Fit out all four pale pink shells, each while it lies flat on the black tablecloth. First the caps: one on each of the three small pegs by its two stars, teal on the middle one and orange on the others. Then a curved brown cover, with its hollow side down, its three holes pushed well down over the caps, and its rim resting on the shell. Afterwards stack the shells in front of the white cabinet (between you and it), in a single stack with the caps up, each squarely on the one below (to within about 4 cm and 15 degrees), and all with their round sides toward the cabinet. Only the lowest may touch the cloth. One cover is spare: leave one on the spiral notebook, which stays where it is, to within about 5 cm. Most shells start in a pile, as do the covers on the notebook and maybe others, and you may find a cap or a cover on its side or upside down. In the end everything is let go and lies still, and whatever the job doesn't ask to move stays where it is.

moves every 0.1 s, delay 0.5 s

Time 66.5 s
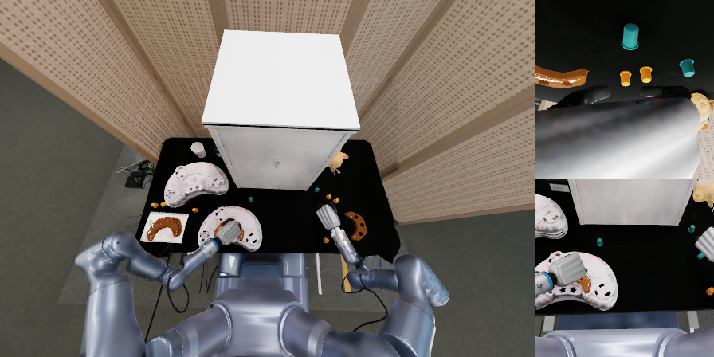C568 R582702282550577540438500578034e600616219 L455710261470593521580512559041e403612240

L501503495
L501503495
L501503495
L501503495
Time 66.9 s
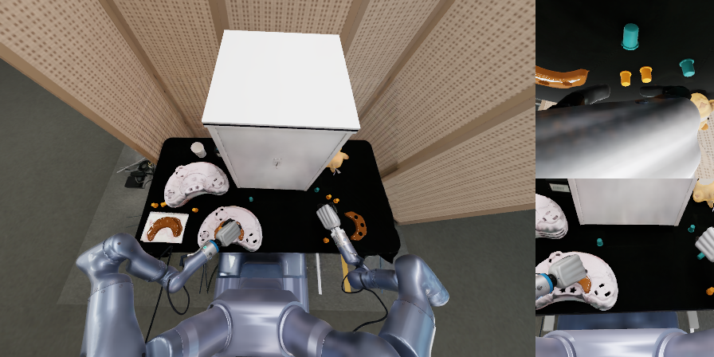C568 R582702282550577540438500578034e600616219 L455710260471593522579511560041e403613239

L501503495
L501503495
L501503495
L501503495
L500503495
L500503495
L501495495499500500513
L501487495499500500513
L500486498499496495508
L498489501499491491500
L498492497499489489500
L500493496499487487500
L499494495499487487500
L499495494499487487500
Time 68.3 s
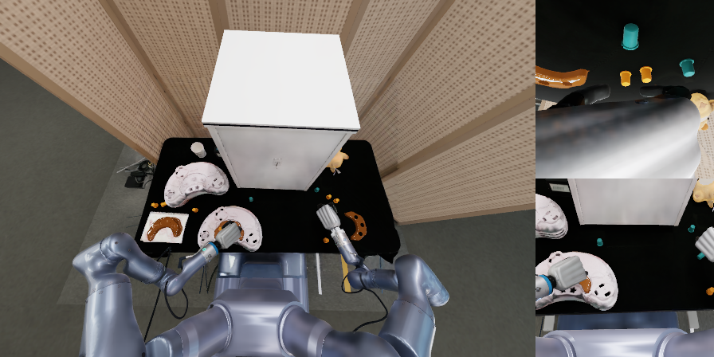C568 R582702282550577540438500578034e600616219 L455708258472594520579511560051e402612239

L498497493499486487500
L499498492499486488500
L499499493499487488500
L499500493500486487500
